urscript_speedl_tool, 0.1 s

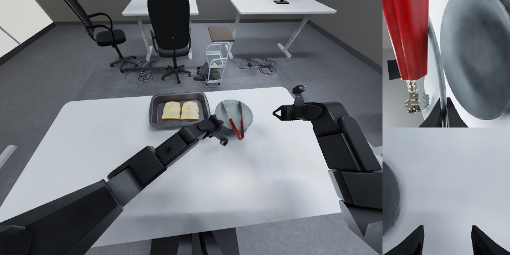R 438 424 322, -6 82 57, 99 0 11, 45. L 160 475 296, 75 40 53, -32 92 -24, 3. Base. Camera 562, 0 87 49, 100 0 0

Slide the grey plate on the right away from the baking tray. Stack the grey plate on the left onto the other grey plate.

speedl(in_tool([0.000, 0.000, 0.000, 0.00, 0.00, 0.00]), a=5) # right
rq_move(138) # right
speedl(in_tool([0.005, 0.001, 0.019, 0.11, 0.01, 0.05]), a=5) # left
rq_move(255) # left
set_base([0.000, 0.000, 0.00])
